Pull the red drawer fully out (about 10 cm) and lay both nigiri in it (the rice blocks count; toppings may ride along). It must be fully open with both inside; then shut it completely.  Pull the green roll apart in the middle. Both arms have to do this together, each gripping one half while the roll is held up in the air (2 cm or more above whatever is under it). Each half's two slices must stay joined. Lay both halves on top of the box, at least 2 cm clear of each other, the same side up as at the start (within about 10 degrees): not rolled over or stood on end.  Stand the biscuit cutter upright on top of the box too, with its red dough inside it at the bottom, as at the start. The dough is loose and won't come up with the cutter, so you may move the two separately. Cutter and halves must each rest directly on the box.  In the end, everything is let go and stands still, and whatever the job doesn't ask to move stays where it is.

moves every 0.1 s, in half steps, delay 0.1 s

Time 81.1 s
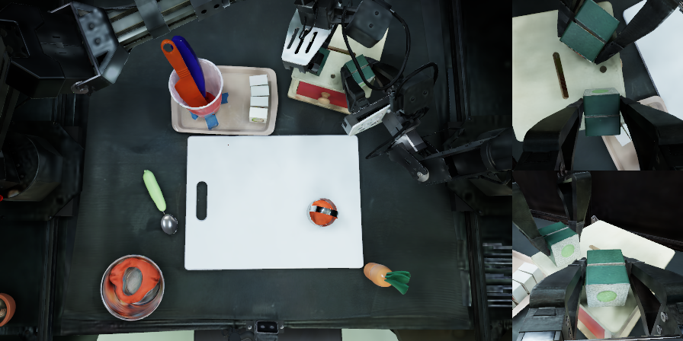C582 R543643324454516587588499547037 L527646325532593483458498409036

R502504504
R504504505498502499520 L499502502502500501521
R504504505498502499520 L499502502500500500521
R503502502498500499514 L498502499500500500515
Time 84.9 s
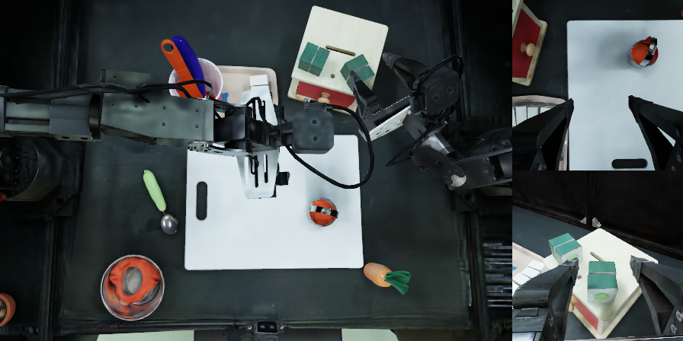C582 R545632314450527582584492554055 L510641275553585504509499400060

R464514371465460470500 L463554387506474492500
R463524366464458467487 L463554390506474492500
R464528364463458466487 L462554394507476493500
R466528362463458466492 L467550412511480495500
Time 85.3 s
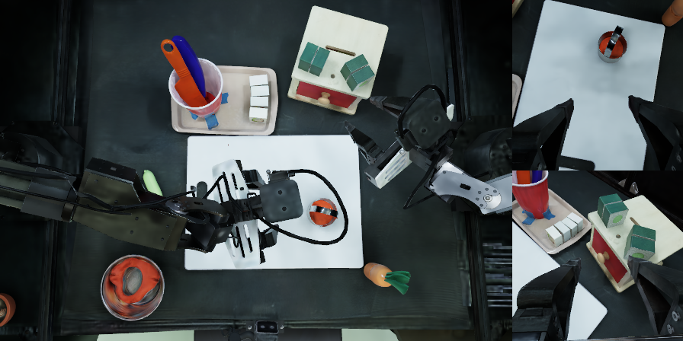C582 R540636294442554561566487574044 L504645254558581513529495404060

R464526361462458468500 L468556431513484499500
R466526362463460466500 L477550457512490501500
R468526366463460466500 L484544474510492503500
R470520383467466474500 L492536494509496504500
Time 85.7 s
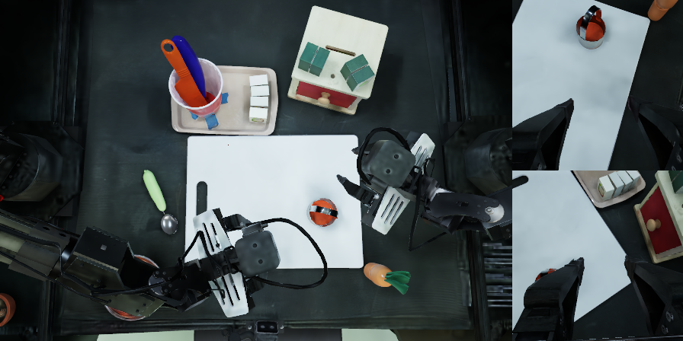C582 R536642273446577534543490590043 L500649242559578519537495407060

R472514399471474479500 L495532504508498506500
R476508424478482487500 L498526506507500505500
R479502443484488491500 L500524507507500505500
R483496466490494497500 L500524507507500505500
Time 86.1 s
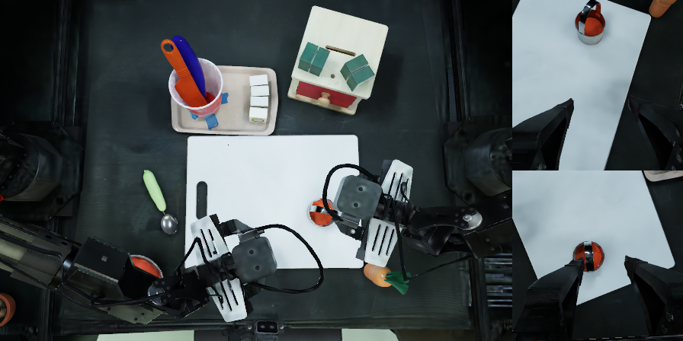C582 R534646260453587517530497595043 L500650242558579520538496407060

R483490478493496503500 L500524507507500505500
R486490485497496505500 L499518504
R487490488 L499510504
R487490488 L499506502
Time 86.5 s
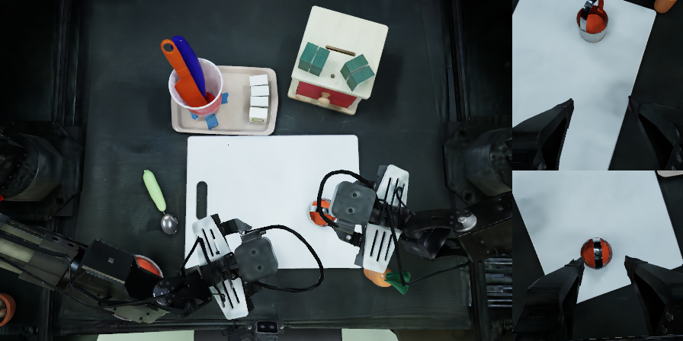C582 R533646259454587516529498596043 L500653242557579522538499407060

R488492489
R489492492
R493494493
R496498495
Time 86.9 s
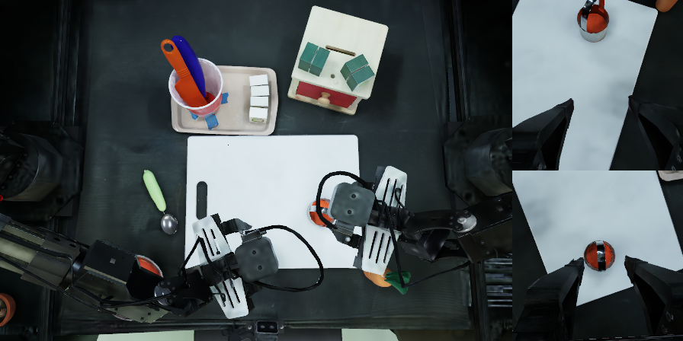C582 R532645258452587515528500596043 L500653243557579523538499407060

hold
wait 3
R502510501
R503518502
R501540506500496497500
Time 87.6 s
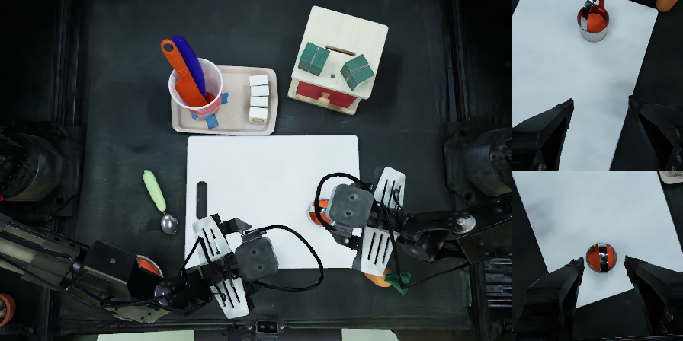C582 R531645257451586514527500596043 L500653243557579523538499407060

R504562508
R505564511
R507560515502500497500
R503544512
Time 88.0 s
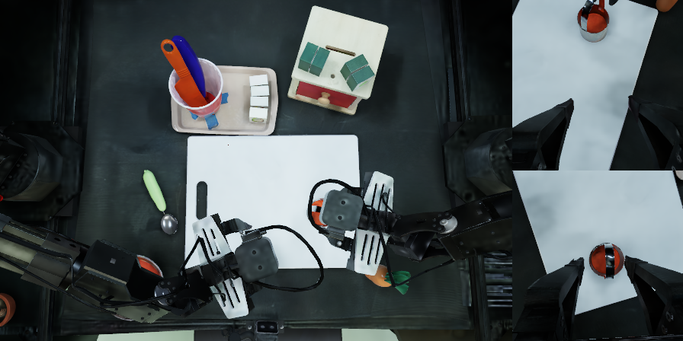C582 R530654256451586512524500597043 L500653243557579523538499407060

R502532511
R503520512
R505514513
R507510515
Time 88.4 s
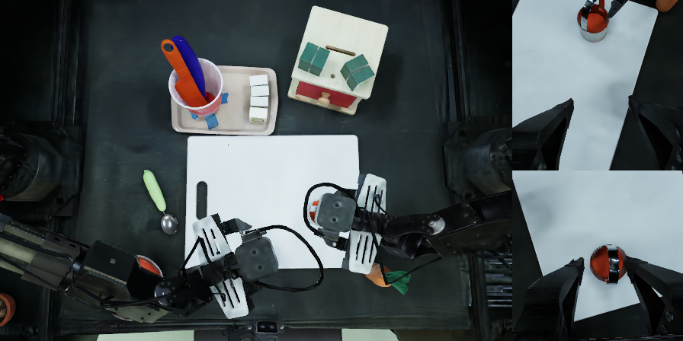C582 R529657256451586511523500597043 L500653243557579523538499407060

R508510513
R508508513
R508508513
R506506512500504497460
R505504506500502500460
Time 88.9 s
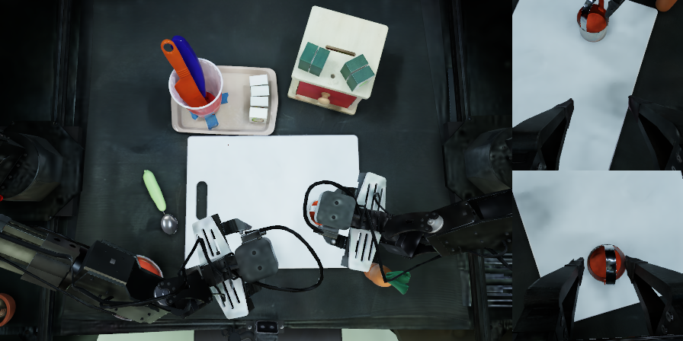C582 R530657257452587512524500597036 L500653242557579523538499407060

R504502505500502500472
R503500500500500500490
R502500501500500500489
R502500501500500500489
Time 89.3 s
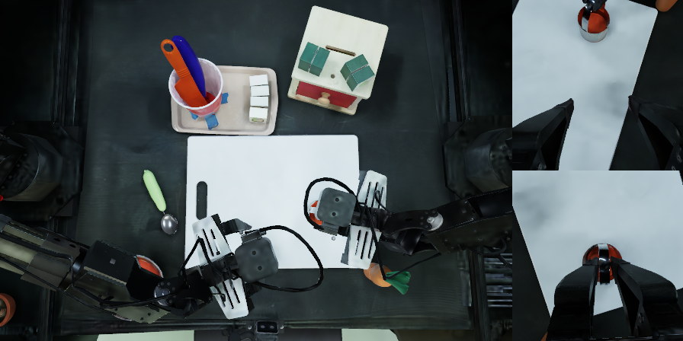C582 R530658258452587513525500597011 L500653242557579523538499407060

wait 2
R495492497
R489486495
R489470495
R489456495
R492430497
R494412498
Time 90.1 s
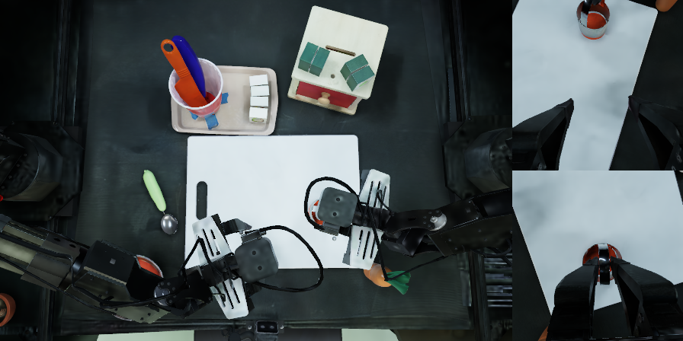C582 R531655258454588514525498597011 L500653242557579523538499407060

R510410524497502505490
R530418548498504503490
R547430578498508503490 L508502506
R566448596499510502490 L516506509
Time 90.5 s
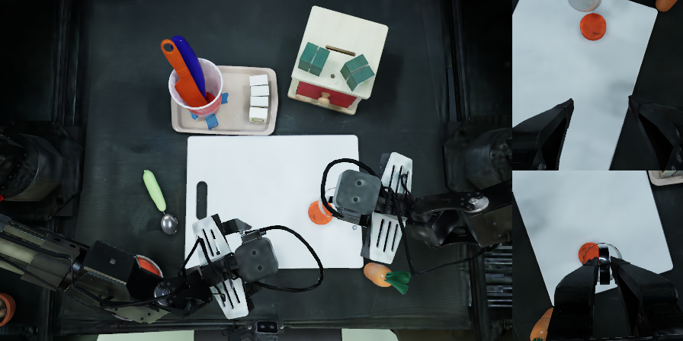C582 R536639266453587514526499596011 L500653242557579523538499407060

R572458606499510502490 L533512516
R574462607499510502490 L549518525
R574464607500510500490 L569526534
R574466607498510499490 L581532541
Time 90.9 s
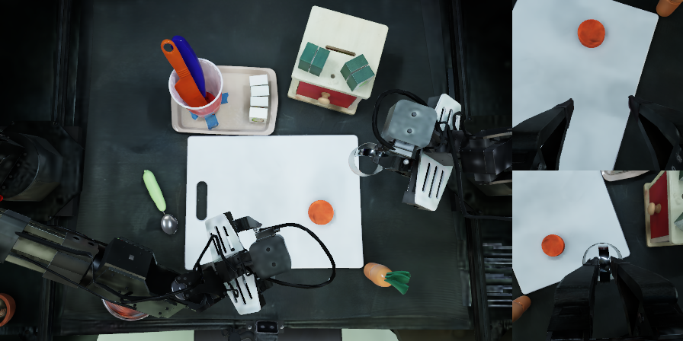C582 R548632283452586517531499595011 L506656244557579522537500407060

R572466606498510499490 L590532542
R572464606497512500490 L592532543
R570464602496512499490 L579526537
R567464602494512501490 L567522533
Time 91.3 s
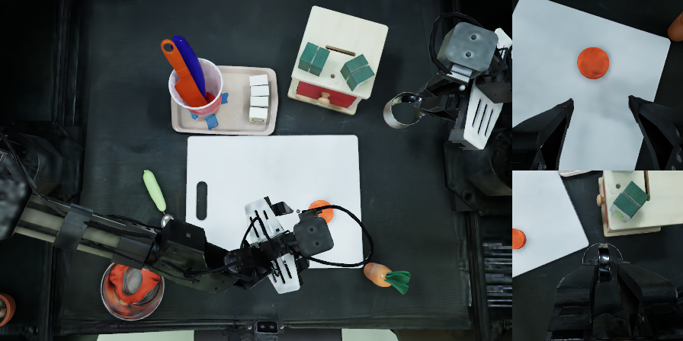C582 R564626305455587520536496593011 L522663251556579523537500407060

R552462589495512504490 L548514522
R541462576497510505490 L536506516
R523468553498504506490 L520498510
R514476539498504503490 L509496504
